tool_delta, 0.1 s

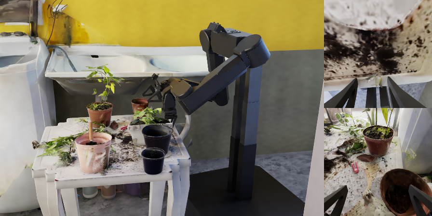R -84 675 2021, -88 38 -29, -32 -1 95, 99. L 48 790 1908, 9 100 1, -10 0 100, 48. Camera 805, 0 34 94, 100 0 0

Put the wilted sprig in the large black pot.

R501498500500500500499 L500499506499499499502
